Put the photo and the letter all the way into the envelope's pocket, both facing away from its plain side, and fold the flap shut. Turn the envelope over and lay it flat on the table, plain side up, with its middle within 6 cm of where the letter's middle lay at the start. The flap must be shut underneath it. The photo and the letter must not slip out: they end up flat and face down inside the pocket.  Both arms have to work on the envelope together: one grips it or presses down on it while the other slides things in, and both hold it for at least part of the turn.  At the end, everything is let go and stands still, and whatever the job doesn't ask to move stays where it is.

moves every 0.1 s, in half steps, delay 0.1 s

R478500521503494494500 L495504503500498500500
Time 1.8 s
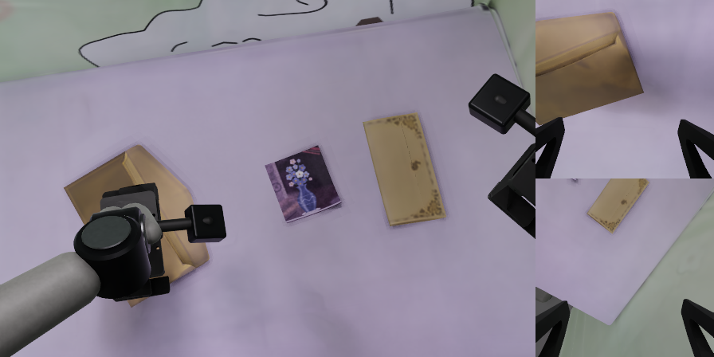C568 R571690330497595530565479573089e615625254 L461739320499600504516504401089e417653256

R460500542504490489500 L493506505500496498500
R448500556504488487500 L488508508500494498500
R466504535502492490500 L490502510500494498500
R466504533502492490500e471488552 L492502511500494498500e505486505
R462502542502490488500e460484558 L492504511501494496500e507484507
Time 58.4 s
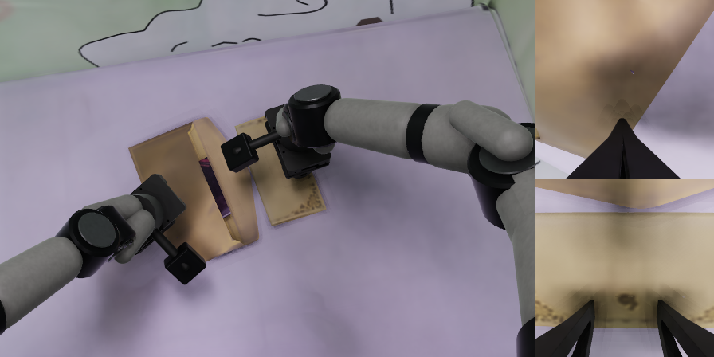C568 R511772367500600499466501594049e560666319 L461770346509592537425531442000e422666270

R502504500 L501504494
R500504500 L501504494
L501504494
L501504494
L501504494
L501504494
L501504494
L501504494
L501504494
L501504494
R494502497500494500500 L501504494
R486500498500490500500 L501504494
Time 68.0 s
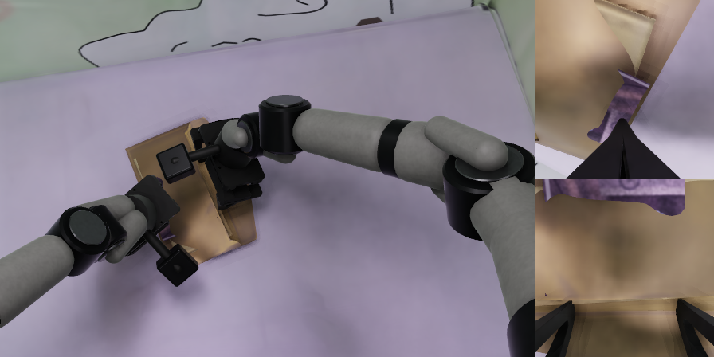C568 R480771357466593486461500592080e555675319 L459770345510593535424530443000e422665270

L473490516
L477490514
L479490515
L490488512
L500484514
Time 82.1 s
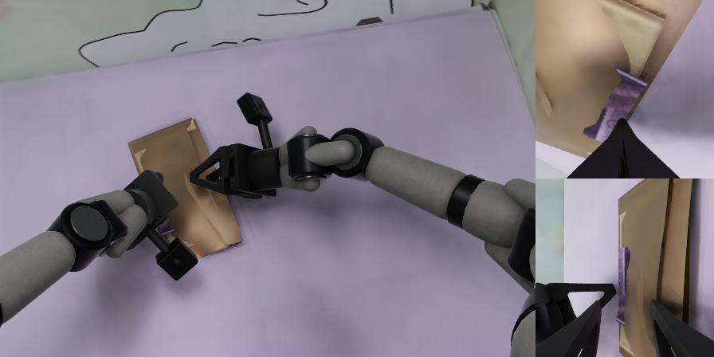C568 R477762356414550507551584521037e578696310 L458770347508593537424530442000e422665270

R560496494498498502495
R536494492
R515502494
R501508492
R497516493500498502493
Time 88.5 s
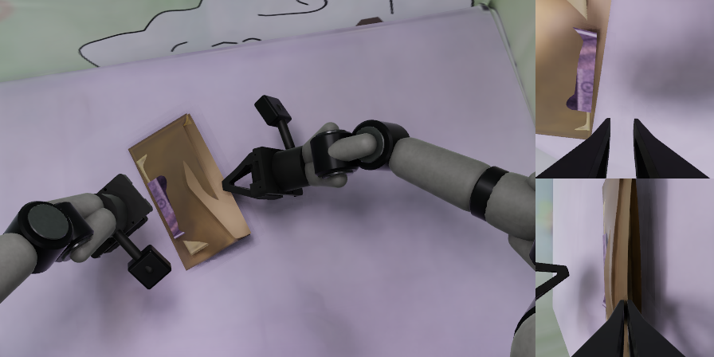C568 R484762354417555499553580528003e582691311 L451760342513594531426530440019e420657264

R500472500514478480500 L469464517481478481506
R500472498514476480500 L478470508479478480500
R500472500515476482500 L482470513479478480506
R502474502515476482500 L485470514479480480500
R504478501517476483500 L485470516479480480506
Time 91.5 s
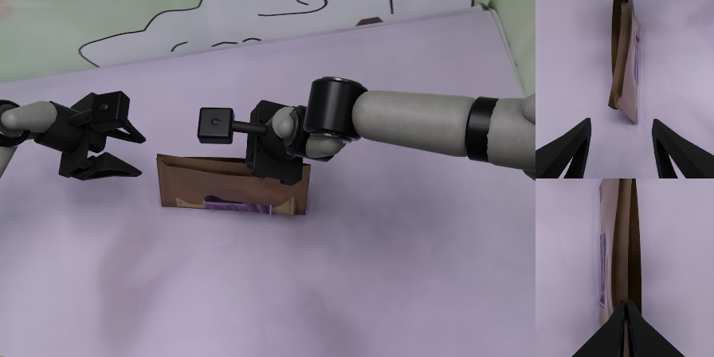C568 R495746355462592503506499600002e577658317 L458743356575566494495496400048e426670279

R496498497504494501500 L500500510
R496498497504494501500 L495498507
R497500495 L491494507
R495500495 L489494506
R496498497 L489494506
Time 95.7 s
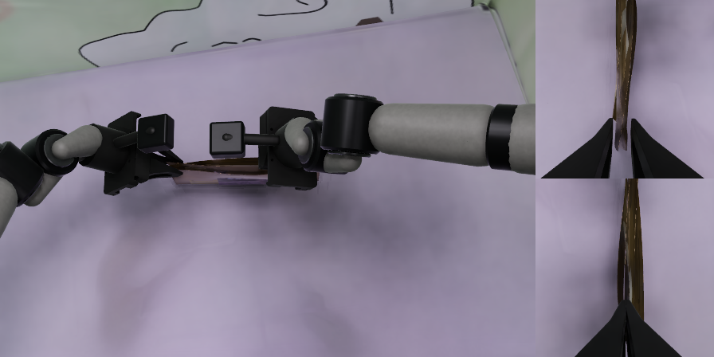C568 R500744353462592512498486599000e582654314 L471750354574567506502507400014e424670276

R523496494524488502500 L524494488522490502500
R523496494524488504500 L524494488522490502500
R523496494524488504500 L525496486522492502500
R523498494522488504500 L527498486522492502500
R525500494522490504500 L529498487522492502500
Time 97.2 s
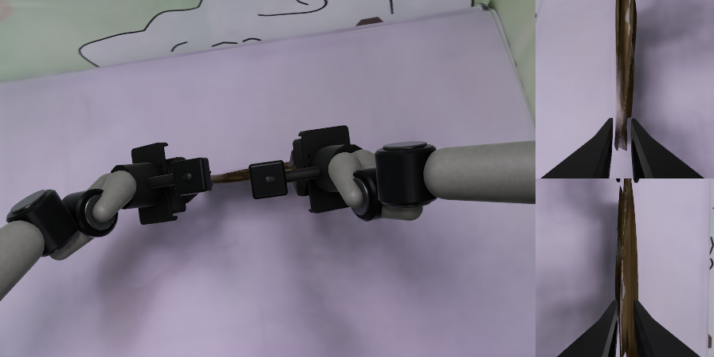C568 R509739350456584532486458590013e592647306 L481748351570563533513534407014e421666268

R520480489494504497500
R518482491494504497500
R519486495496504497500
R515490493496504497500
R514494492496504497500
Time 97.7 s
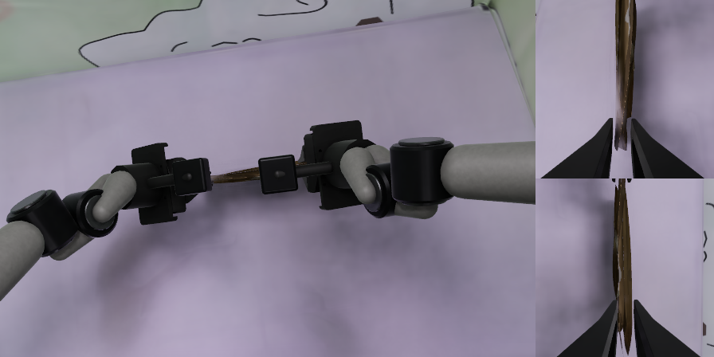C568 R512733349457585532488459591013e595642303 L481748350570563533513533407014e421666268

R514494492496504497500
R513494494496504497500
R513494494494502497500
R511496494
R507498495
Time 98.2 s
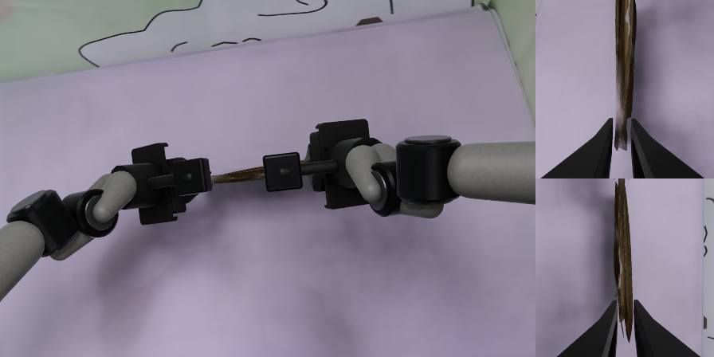C568 R514730348459586532489461591013e596640301 L481748350570563533513533407014e421666268

R505502497
R503504496
R505504497
R505504497
R503504496
R502502498
hold
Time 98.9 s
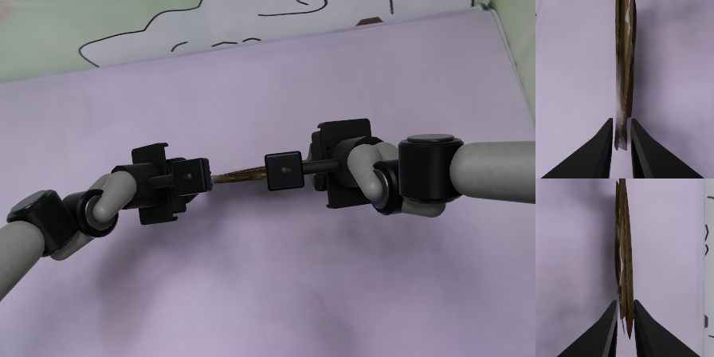C568 R515730348459586531489462592013e597638300 L481748350570563533513533407014e421666268

hold
R519478495495510493500 L530504503510502500500
R536452492488518488500 L558508506520502501500
R533440496490516490500 L571510502518504501500
R532434505491516490500 L579512499518504501500
R537438496488518488500 L574510507522502502500
R531438497491516490500 L571508502518504501500
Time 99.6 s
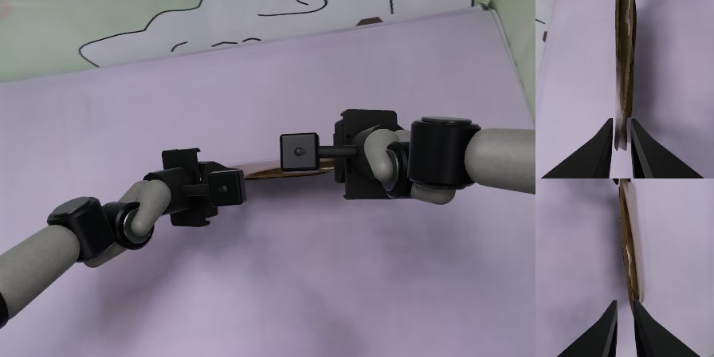C568 R524721345472593525499474596013e598631294 L492750352568559542512548413014e423670271

R529436497491514490500 L573510500518504501500
R536438492488516490500 L574508505522502502500
R531438499491516490500 L573508502518504499500
R515462505497508495500 L577508499518504499500
R503488505 L574510505522502502500
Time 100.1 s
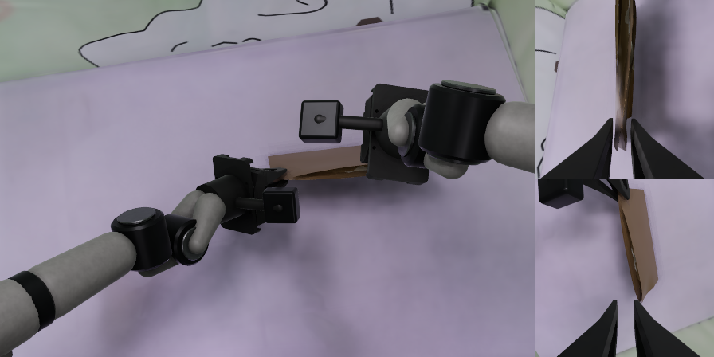C568 R532707343484597519510483598013e598623288 L508752354568553551509563423014e427678276

R499498504 L573510500518504501500
R499498506 L571510500516504501500
R499498506 L562510507518502501500
R499498506 L558508504516502501500e528552505
R499498504 L549508498510502500500e521548497
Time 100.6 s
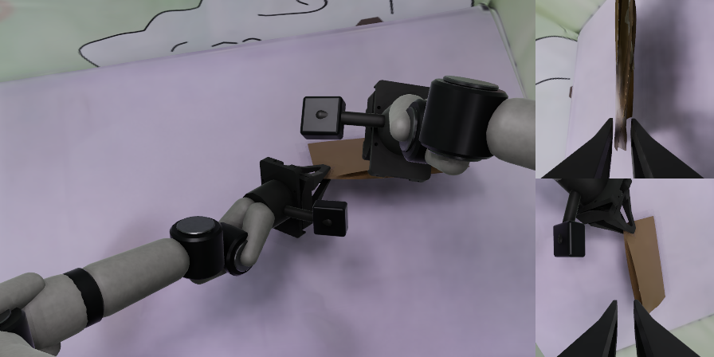C568 R532707343484597518510484598013e598623287 L524754355568545558507575435014e434687281

L534512502506500499500
L528516501506502501500
L519514505
L515510505504500499500e510532490
L510506504e505532485
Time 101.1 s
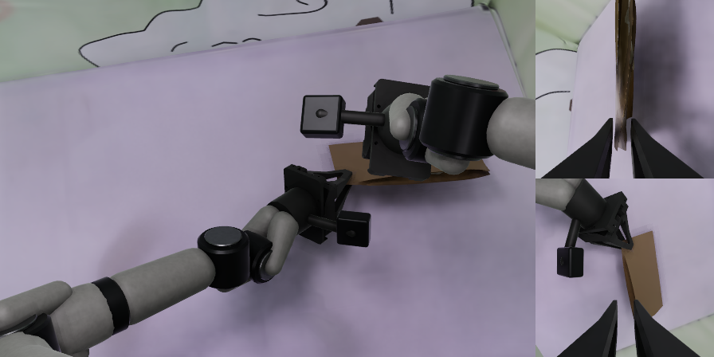C568 R532707344484597518510483598013e598623287 L531757355568541560506579439014e438694281

L504512499
L507514495
L504512501
L502512502
L506510501e504522487
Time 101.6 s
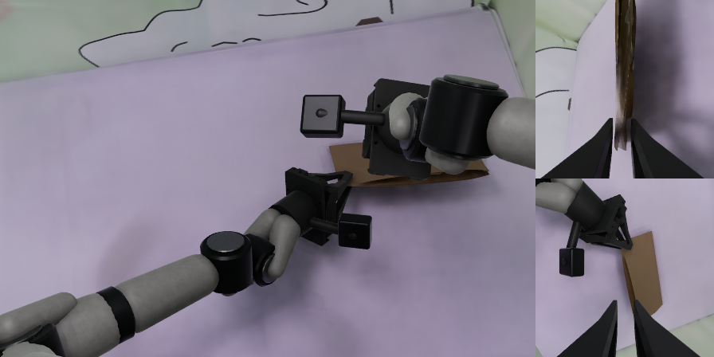C568 R532706344484597518510483598013e598623287 L531759355568541561506580440014e439698279

L504508501e502522486
L505508495
L505506493
L505506493
L505506493
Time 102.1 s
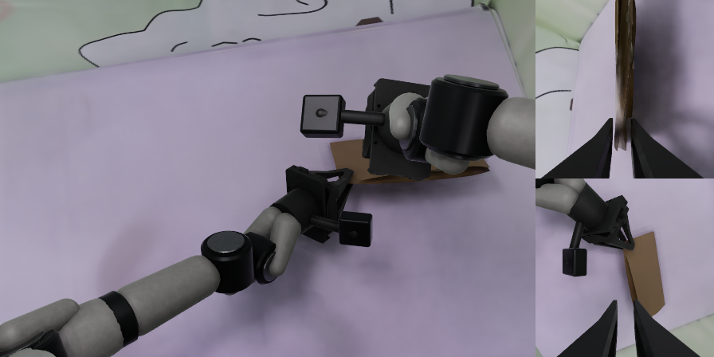C568 R532706344484597518510483598013e598623287 L531759356568540562507580441014e439701278

L505506495
L505504495
L503504496
L503504496
L501504496
L501504496
L500504498
L500504498
L500504498
L498504498
L498504498
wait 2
L500508498500500500527
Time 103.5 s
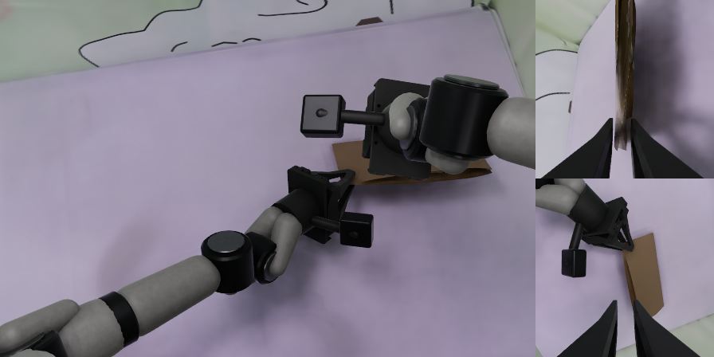C568 R532706344484597518510483598013e598623287 L532759356569540561507580440014e440701278

L500512498500500500527
L497504504502498500537
L496488513506498499521
L485484506508498499512e488504486
L474480498509498497500e480500476
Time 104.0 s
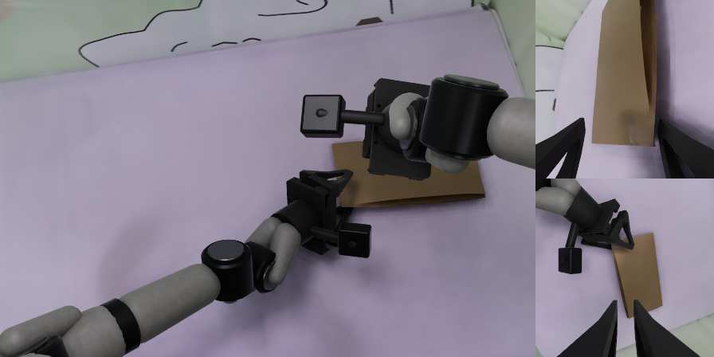C568 R532706344484597518510483598013e598623287 L531765353568543559505578437058e439702276

L467480490507498497500
L461482493506498499500
L456462497508498499500
L452442496508498499500
L444408507509496497500e446446472
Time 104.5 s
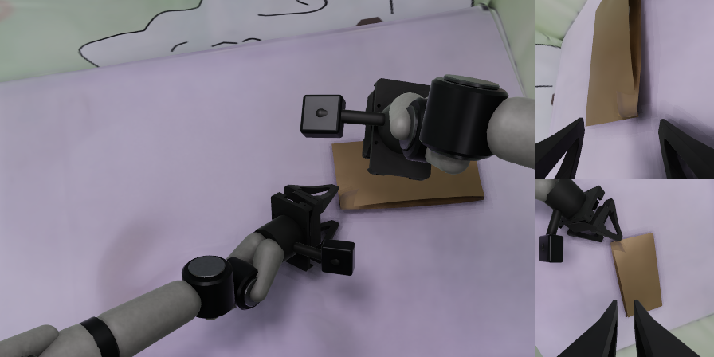C568 R532706344484597518510483598013e598623287 L525764346569544558504577437058e433700271

L440384516509496497500e444432470
L436376519508496499500
L434378517508496501500
L454416519508496501500
L476456520508496501500
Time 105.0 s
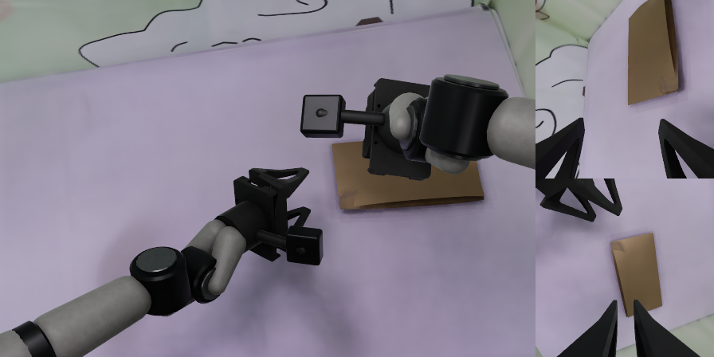C568 R532706344484597518510483598013e598623287 L513741345569542559505578438058e422685265

L494482513506498499500
L498482512506498499500
L498480514506498499500
L498480512506498499500
L498482512
L498488510
L499490506
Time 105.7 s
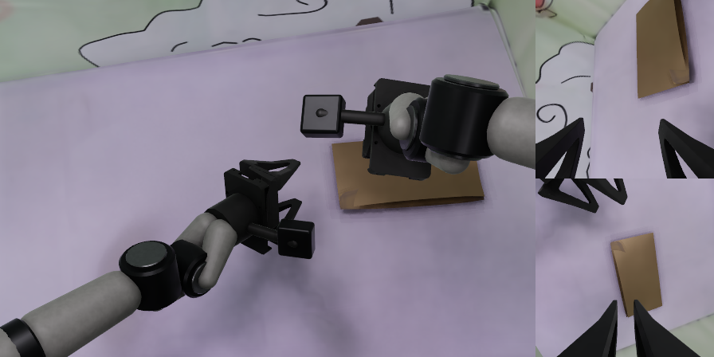C568 R532706344484597518510483598013e598623287 L511739346569542560505579439058e421682264

L499494504
L499494504
L499496504
hold
hold
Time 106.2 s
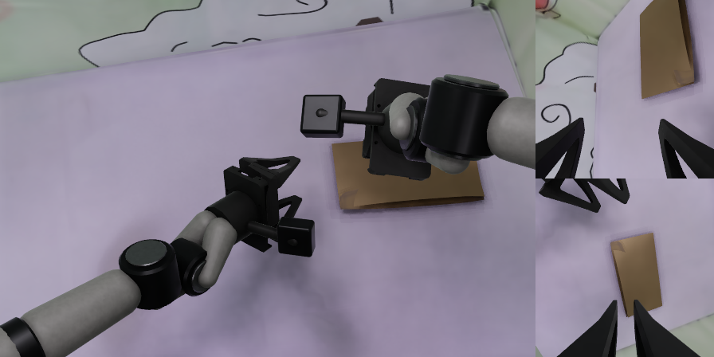C568 R532706344484597518510483598013e598623287 L511738347569541560505580440058e421682264

hold
hold
hold
hold
hold
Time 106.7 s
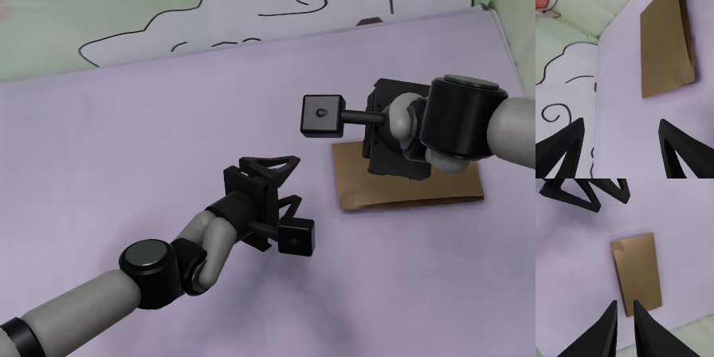C568 R532706344484597518510483598013e598623287 L511738347568541560505580440058e421682264

hold
hold
hold
hold
hold
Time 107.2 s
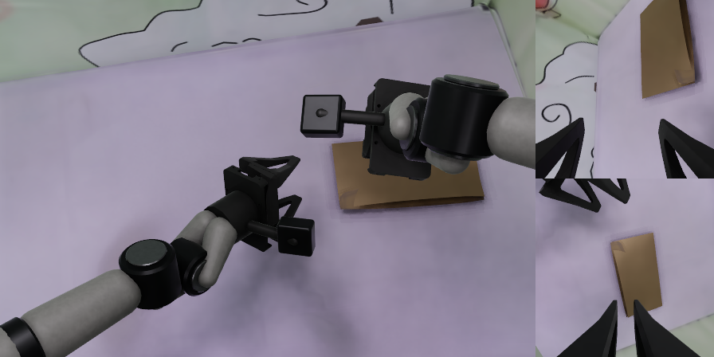C568 R532706344484597518510483598013e598623287 L511738347568541560505580440058e421682264

hold
hold
hold
hold
hold
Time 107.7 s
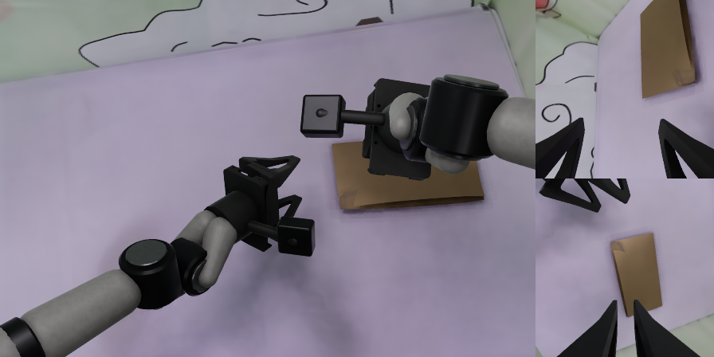C568 R532706344484597518510483598013e598623287 L511738347568541560505580440058e421682264

done
